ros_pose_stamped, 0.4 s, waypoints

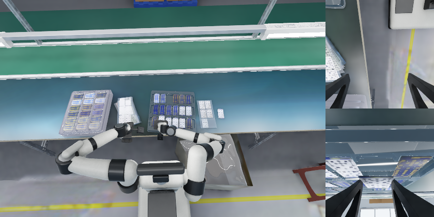R 432 -3 48, 58 -4 -81, 9 100 1, 43. L 300 215 153, -1 -2 -100, -100 1 1, 89. Camera -114 -9 1264, 48 -1 -87, -3 -100 -1
right_pose: {position: {x: 0.4320, y: -0.0035, z: 0.0478}, orientation: {x: 0.045, y: 0.951, z: -0.007, w: 0.306}}
right_gripper: {position: 0.0429}
left_pose: {position: {x: 0.3003, y: 0.2151, z: 0.1527}, orientation: {x: 0.702, y: -0.712, z: 0.004, w: 0.008}}
left_gripper: {position: 0.0890}

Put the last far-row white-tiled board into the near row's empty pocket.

right_pose: {position: {x: 0.4300, y: -0.0022, z: 0.0434}, orientation: {x: 0.037, y: 0.951, z: -0.013, w: 0.307}}
right_gripper: {position: 0.0386}
left_pose: {position: {x: 0.3005, y: 0.2151, z: 0.1531}, orientation: {x: 0.701, y: -0.713, z: 0.006, w: 0.008}}
